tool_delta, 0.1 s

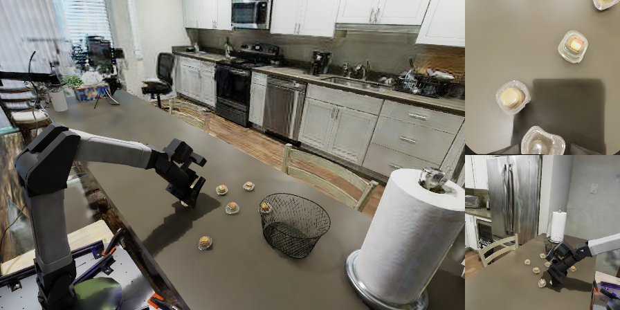R -145 559 667, 37 82 44, 77 1 -64, 64. Camera 578, 2 48 88, 100 -3 0

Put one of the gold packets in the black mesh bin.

R504500502499502500500
